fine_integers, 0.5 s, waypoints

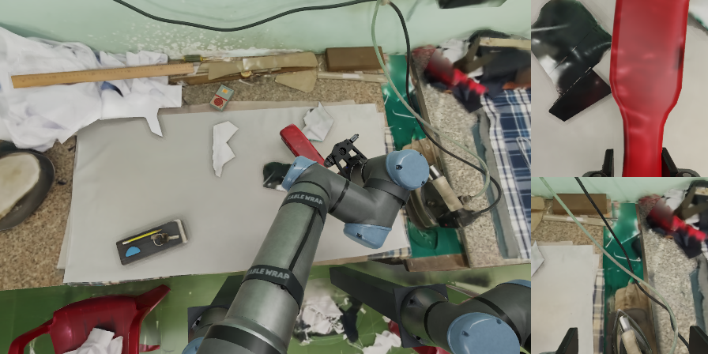R 376 -371 435, 50 -1 -87, -1 -100 1, 88. L 403 -55 85, 13 17 -98, 63 -77 -5, 38. Camera 268 184 850, 21 -6 -98, -8 -100 4
37597,-37115,43485,30234,-158,8094,8759,40348,-5508,8492,-28379,-10057,-2702,3829

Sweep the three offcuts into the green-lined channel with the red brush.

37598,-37115,43486,30234,-158,8094,8760,51040,5742,7726,-30427,-605,-2988,47
